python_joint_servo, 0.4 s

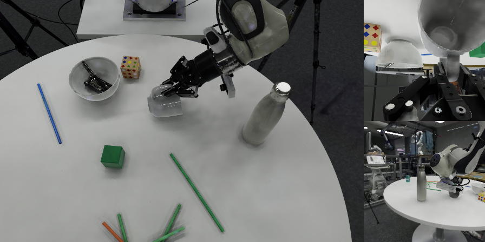R joints 44 27 -15 -124 -54 114 148, 499 58 113, 18 -84 -52, 98 20 0, 24. Camera 904 100 688, -47 1 -88, 0 100 1
arm.servo_j([0.769, 0.466, -0.267, -2.169, -0.945, 1.988, 2.578])
arm.gripper.move(0.024)

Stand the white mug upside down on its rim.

arm.servo_j([0.765, 0.467, -0.264, -2.168, -0.938, 1.993, 2.575])
arm.gripper.move(0.031)
